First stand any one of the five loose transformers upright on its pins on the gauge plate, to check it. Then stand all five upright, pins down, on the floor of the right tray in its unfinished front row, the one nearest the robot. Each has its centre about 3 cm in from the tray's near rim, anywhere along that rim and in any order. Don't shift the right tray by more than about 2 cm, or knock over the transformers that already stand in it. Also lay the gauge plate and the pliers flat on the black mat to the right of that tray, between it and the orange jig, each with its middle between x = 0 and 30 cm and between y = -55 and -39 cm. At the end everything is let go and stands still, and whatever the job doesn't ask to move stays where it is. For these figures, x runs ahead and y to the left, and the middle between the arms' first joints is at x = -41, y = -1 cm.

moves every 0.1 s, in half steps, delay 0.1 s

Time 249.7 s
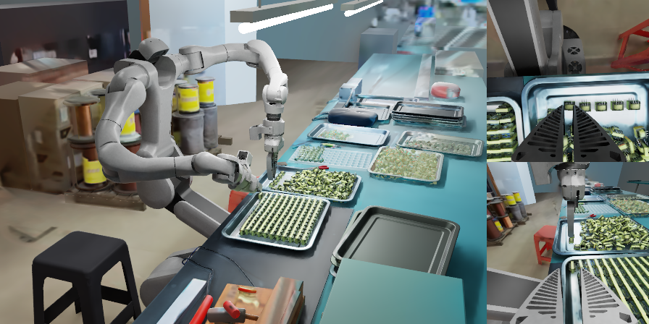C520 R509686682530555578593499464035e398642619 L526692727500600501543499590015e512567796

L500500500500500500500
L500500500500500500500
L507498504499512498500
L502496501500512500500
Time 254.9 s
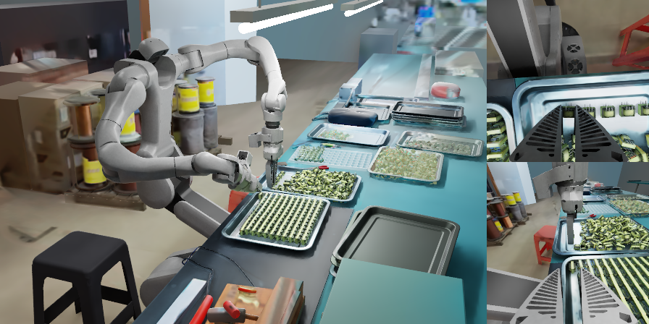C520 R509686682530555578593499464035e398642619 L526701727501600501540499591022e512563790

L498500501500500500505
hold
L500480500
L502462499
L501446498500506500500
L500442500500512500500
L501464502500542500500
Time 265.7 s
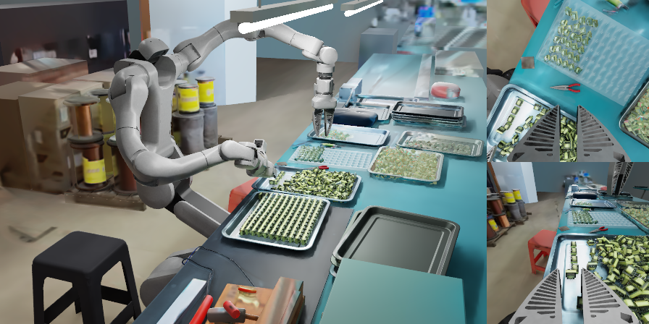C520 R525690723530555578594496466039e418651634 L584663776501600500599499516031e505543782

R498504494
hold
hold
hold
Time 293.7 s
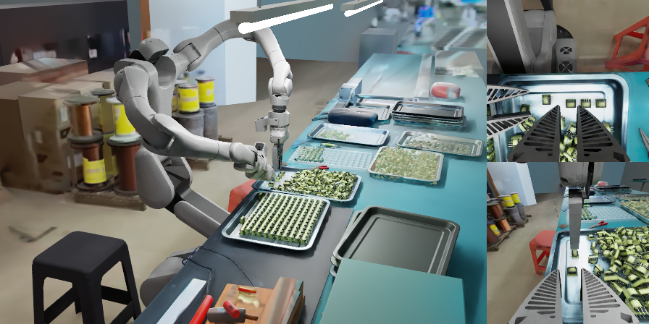C520 R525691722529555578594500465039e430619611 L533689743500600500536499593030e504541788

R501504498
R503500497
R505498497
R505498497
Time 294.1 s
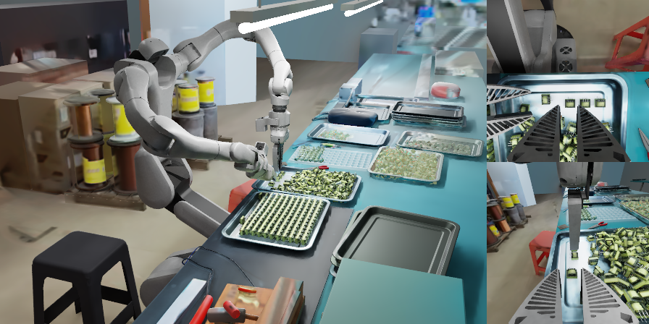C520 R525691723529555578594500465039e430621612 L533689743500600500536500593030e504541788

R506498498
R504498499
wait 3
R505512509 L498518501
R507526519 L498536501
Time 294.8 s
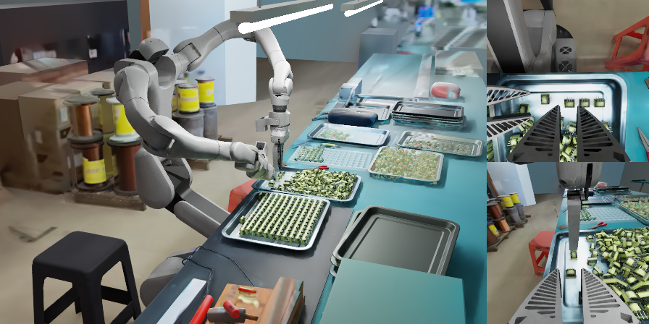C520 R525692723530555578594499465039e430621612 L533690743501600501536499593030e504542788

R506532529500502500500 L499544498
R504536532 L499544498
R502534524 L499534496
R502526516 L499526496
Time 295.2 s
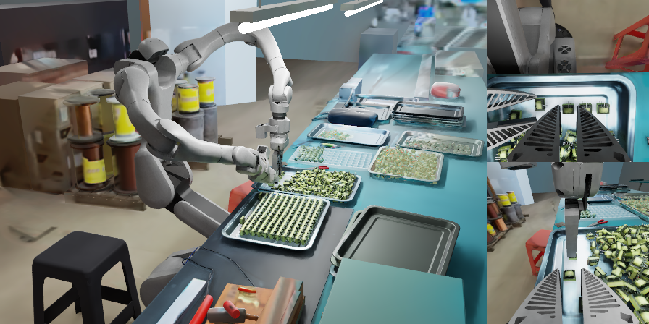C520 R528697727531555578593499464039e433624615 L533698744500600501536499593030e506546786

R500514508 L500518494
R497508505 L500512492e507514502
R497504503 L502506491e503510505
R496504501 L501504498
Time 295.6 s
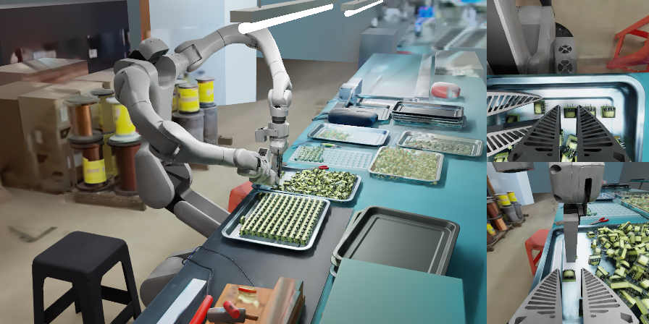C520 R528699729531555578593499464039e434626617 L532701743500600501536499593030e508549786

R496504501
R496504501 L504498499
L504498499
L503500497
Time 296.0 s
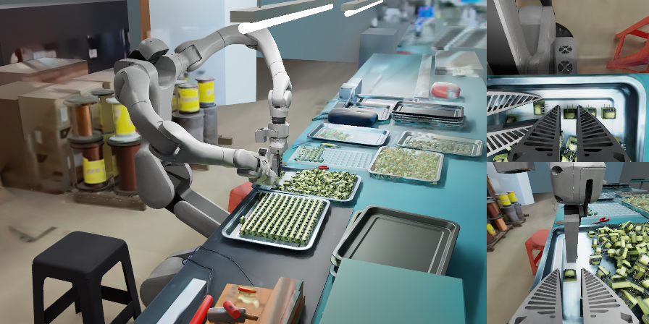C520 R528700729530555578593499464039e434626617 L532701743500600501536499593030e508549786

hold
hold
hold
hold
R500500500500500500477
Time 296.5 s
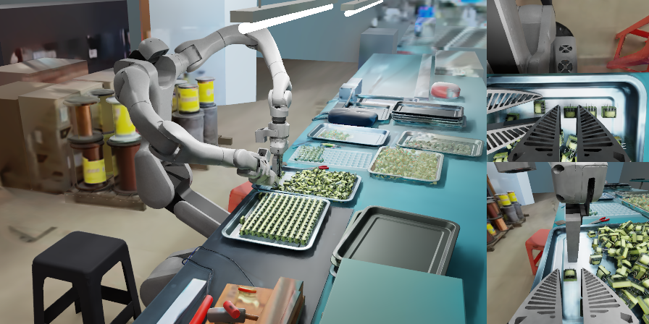C520 R528700729530555578593499464039e434626617 L533701743500600501536499593030e508549786

R500500500500500500477
R500500500500500500489
R500500500500500500493
R500500500500500500493
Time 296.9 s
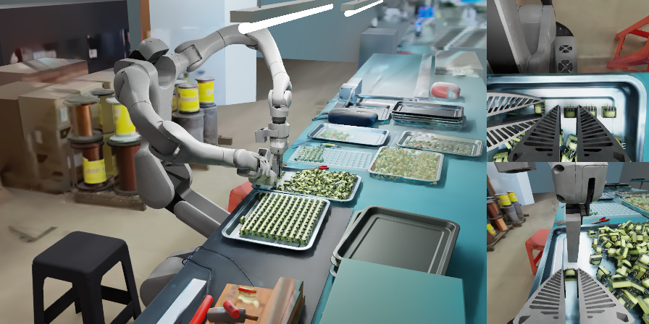C520 R528700729530555578593499464023e434626617 L533701743500600501536499593030e508549786

R500500500500500500493
L500500500500500500486
L500500500500500500486
L500500500500500500494
L500500500500500500495
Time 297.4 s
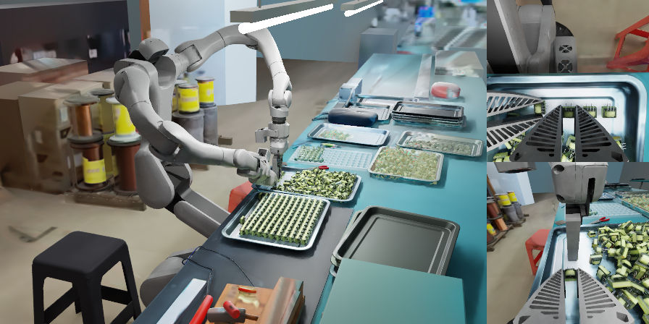C520 R528700729530555578593499464023e434626617 L533701743500600501536499593022e508549786

L500500500500500500495
L500500500500500500505
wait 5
R498480494
R495460489
R490424470493496498490 L500486500
R487398452488492493490 L500472500
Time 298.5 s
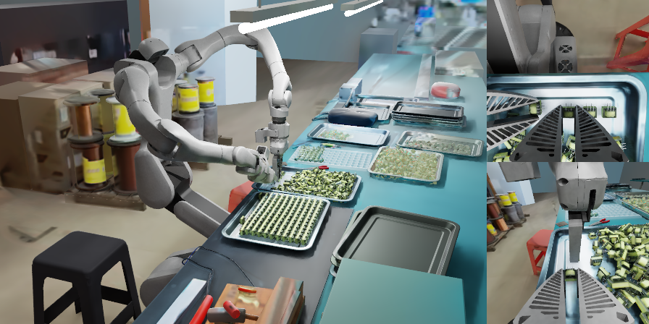C520 R525694726529557577594499465023e433621614 L533701743501600501536499593022e508548787

R484424434473478484490 L498462499
R477464421457468480490e498446476 L496460499
R475486415451464478490e501452481 L493470498500514500500
R473490420453464477490 L492480494500528500500
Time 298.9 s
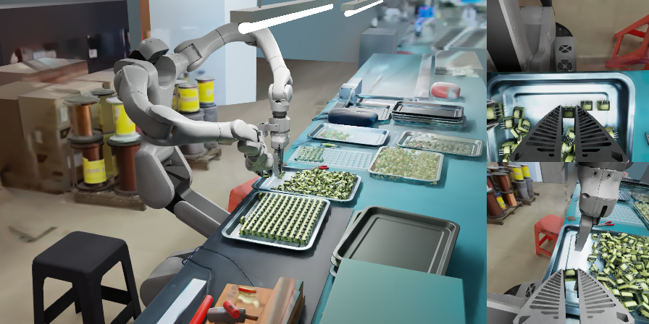C520 R520685712522572566597481488023e432610608 L534694743502600501539498592022e506545787

R473492420453464477490 L489490489501548502500
R473488422452464476490 L488496487501562502500
R473488422452462476490 L483502490501566504500e509516495
R473488422453462477490 L481502493501566504500e509520504
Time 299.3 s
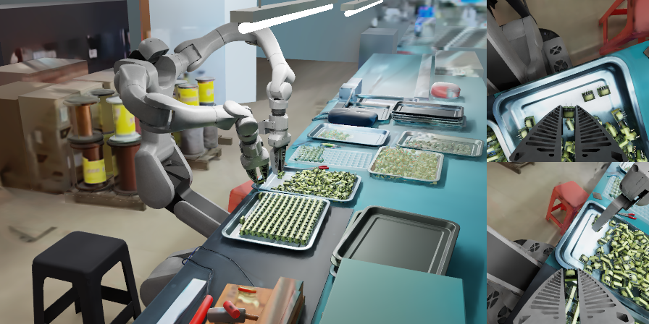C520 R514685696521588543591467523023e431602605 L534692739503600500573498569022e506545785

R473488422453462477490e485474490 L481506497503564503500
R472486425453462477490e478478489 L476504496503564503500
R468490428453464477490 L475504492502566506500
R468490428453464477490 L475504492502566506500
